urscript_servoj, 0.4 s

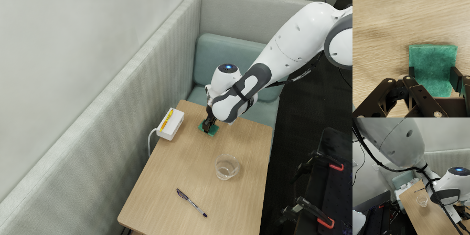R joints -14 60 1 -99 2 163 -14, 595 -139 12, 2 1 -100, 5 100 1, 51. Camera 417 499 829, 32 -56 -76, -84 -54 5
servoj([-0.2401, 1.0503, 0.0121, -1.7341, 0.0432, 2.8407, -0.2525])
rq_move(108)

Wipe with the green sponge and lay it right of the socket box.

servoj([-0.1047, 1.0468, -0.0135, -1.7563, 0.0518, 2.8472, -0.1136])
rq_move(223)
